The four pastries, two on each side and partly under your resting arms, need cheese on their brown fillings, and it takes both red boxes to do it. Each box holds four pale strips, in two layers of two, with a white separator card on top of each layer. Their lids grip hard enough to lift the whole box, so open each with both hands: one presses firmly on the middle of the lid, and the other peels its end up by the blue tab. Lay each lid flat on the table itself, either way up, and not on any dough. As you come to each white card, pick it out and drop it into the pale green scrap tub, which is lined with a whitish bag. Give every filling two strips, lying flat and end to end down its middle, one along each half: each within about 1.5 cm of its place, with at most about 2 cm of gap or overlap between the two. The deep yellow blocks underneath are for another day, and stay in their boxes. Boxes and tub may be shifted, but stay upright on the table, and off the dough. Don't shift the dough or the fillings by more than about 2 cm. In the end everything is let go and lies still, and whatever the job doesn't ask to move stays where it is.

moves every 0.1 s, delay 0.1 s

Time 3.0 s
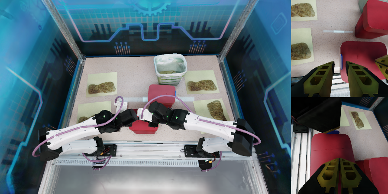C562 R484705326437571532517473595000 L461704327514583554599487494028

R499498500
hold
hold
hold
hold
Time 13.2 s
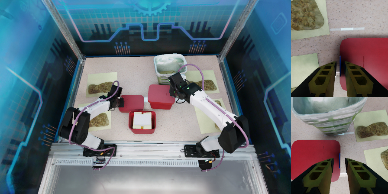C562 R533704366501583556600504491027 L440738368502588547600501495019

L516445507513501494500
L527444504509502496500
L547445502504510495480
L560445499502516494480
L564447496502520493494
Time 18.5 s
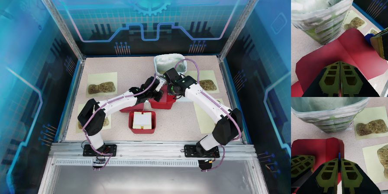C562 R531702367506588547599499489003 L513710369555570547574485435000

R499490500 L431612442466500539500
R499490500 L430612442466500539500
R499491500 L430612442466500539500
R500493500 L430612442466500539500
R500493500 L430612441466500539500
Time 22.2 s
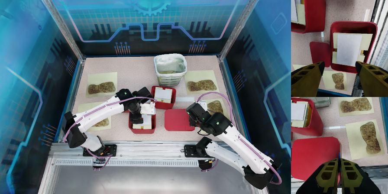C562 R555705324505587550600499492003 L479706331513598513503513401074

R502562507499503500498 L487518484491504508500
R504559506498502500498 L486515484491504507500
R503553503497501500498 L486513484492504507500
R503549501496501500498 L486513484492503507500
R501541499496501500498 L486513484492503507500
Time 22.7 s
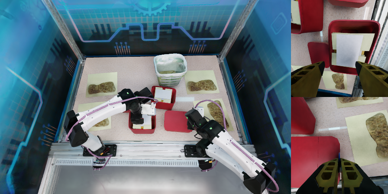C562 R557725326505585553599500489003 L479708331511599511501511401074

R502536498495501500498 L486513484492503506500
R502529497495501500498 L488511486493503505500
R503526496494501499498 L490507489494502504500
R503525494494501499498 L493502493496501503500
R504525493493502498498 L496501496
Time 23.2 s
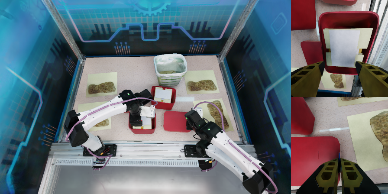C562 R557729327504584554600502490003 L477711328508599506499506400074

R505526492492502498498 L497500498
R505526492492502498498
R505523492493502498498
R503515494495501499498
R501507497
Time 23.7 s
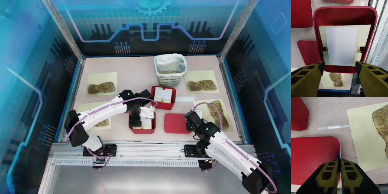C562 R557733326506586551599500490003 L476711327506600504498504400074

R500503499
R501502499
R501502499
hold
hold
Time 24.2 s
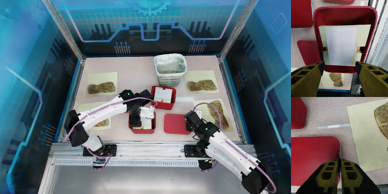C562 R557735325505587549599500489003 L476711327506600504498504400074

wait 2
R501504499 L502504500500500501500
R501508500 L503510499499501503500
R500509500 L503513499498501504500
R499508501 L502514499497501505500
R499504502501500500518 L502513500498500505500
R500503501500500500518 L502513500498500504500
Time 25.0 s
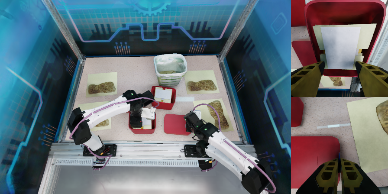C562 R558737325506587549599500489004 L476715326501600500497500400074

R500503500500501500514 L501511500498500504500
L501512500498500504500
R501492499 L501513500498500504500
R502484499 L501514500498500504500
R502470499 L501514499498500503480
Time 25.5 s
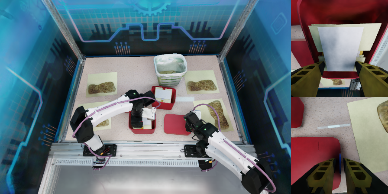C562 R557738326505587550599500489019 L476716326498600499497499400074

R501457498 L501513499499500503480
R498453504 L501514499498500503488
R498457508497499497500 L500514499498500503492
R495466513488486492540 L500501499501500498492
R493472516481473489540 L501488498504500494492
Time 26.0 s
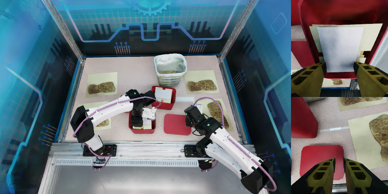C562 R555724330503585553599503488019 L476716327498600499497499400063

R488474519477460489536 L500473498508500488490
R483475518476451491516 L498460497511500483490
R481476513478449495508 L506457513512497483490
R483478508480451497500 L514464529511493485490
R486482500483458499500 L527473552512486486490
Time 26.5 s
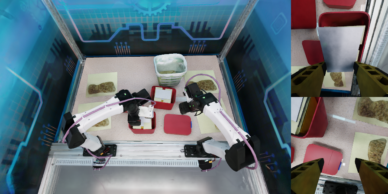C562 R551713344498595530596493528073 L476706327511599507498508400063

R489485495485465500500 L533475569513481484490
R493489490488476500500 L538476578514478481490
R495490490491484500500 L541475583516476478490
R497492488493490500500 L543473585516476476490
R498493488494493500500 L544471586516476474490
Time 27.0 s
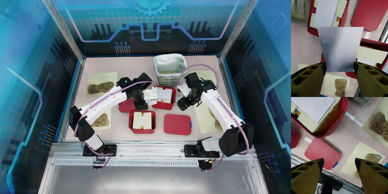C562 R547710348492598519583496555073 L485700347522596519519515403063

R499494489495495501500 L547468587516476472490
R499494489495496501500 L548467587516476471490
R499494490495496501500 L551465585515477469490
R499494490495497500500 L553463584515477468490
R500496491496497500500 L555465583514478467490
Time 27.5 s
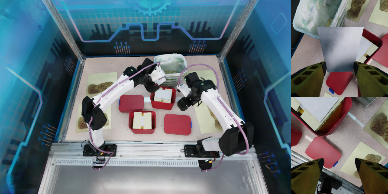C562 R547709347491598517581498559073 L502694379538583540551518416063

R500499492496498500500 L556466583513479465490
R501500494497499500500 L550472577512481467490
R500500497 L543476572511483469490
L531477555510488476490
L523476542509492482490
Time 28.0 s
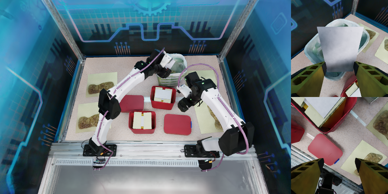C562 R547708345490599513580500560073 L520693404550567555571505430063

L514474528508495487490
L510473522508496489490
L506478516506497491490
L504483514505497493490
L504487513505497494490
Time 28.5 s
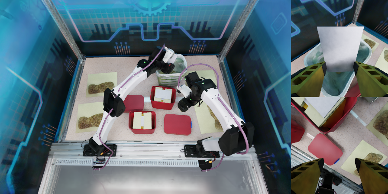C562 R547708345490599513580500560073 L524690410553561559574502433063

L503488512504497494490
L502489512504497494490
L502488511504498495490
L502488509505498495490
L503489506504499496490
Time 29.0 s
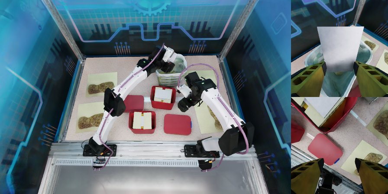C562 R547708345490599513580500560073 L524689412553559561575500434063

L503493503503500498490
L501498500
hold
hold
L500502498
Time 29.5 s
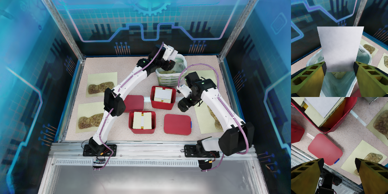C562 R547708345490599513580500560073 L525687413555555563575500434063

L500502498
L500502498
L500502498
L500502498
L500502498
L500502498
L500502499
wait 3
L499500499500500500514
L499500499500500500509
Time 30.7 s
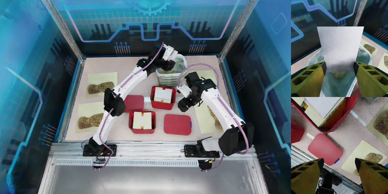C562 R547708345490599513580500560073 L525687413555555563575500434064

L499500499500500500505
L500495500
L500494500
L500494500
L500494500
